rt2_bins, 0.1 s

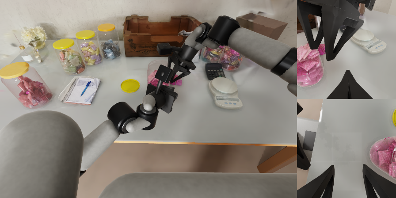R 529 -25 231, -10 44 -89, 98 21 -1, 41. L 461 -24 222, 75 -61 -26, -63 -78 1, 0. Base. Camera 65 60 586, 69 0 -72, 1 -100 0

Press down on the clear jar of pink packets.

0 128 128 128 128 128 128 135 128 128 128 128 128 128 255 132 129 128
